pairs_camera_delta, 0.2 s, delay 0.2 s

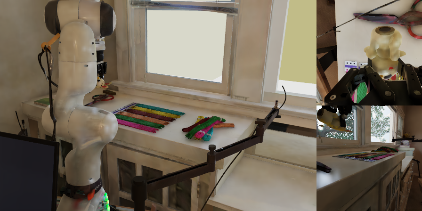R -299 -115 1508, 0 94 33, 41 -30 86, 49. Camera 513, 1 -95 -32

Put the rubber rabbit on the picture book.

position x=-61 y=-3 z=+43 rotation rx=+1.2 ry=-4.3 rz=+0.1 grip=-40
